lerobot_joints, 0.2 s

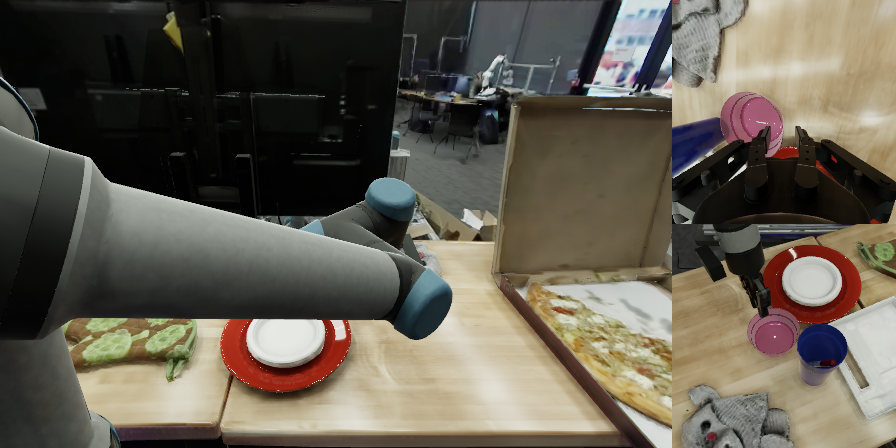R joints -214 -85 113 -126 -75 27, 535 -126 65, 25 14 -96, -83 -48 -28, 35. Camera 2 -239 535, 84 29 -47, 35 -94 4
{"j1.pos": -214.1, "j2.pos": -84.8, "j3.pos": 113.3, "j4.pos": -125.8, "j5.pos": -75.3, "j6.pos": 26.7, "grip.pos": 41}

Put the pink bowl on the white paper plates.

{"j1.pos": -213.4, "j2.pos": -83.0, "j3.pos": 114.7, "j4.pos": -129.1, "j5.pos": -75.5, "j6.pos": 27.3, "grip.pos": 41}
